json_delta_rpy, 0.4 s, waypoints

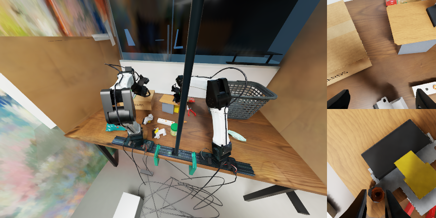R 401 40 152, 31 25 -92, 73 -69 6, 20. L 294 287 259, 66 -23 -71, -33 -94 0, 70. Camera -296 9 621, 76 17 -63, 22 -98 0

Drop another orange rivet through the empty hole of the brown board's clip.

{"right": {"position": {"x": -8.0, "y": -1.0, "z": 47.3}, "rotation": {"roll": 1.6, "pitch": -2.5, "yaw": 0.0}, "grip": 0.17}, "left": {"position": {"x": 0.2, "y": 0.1, "z": -0.3}, "grip": 0.64}}
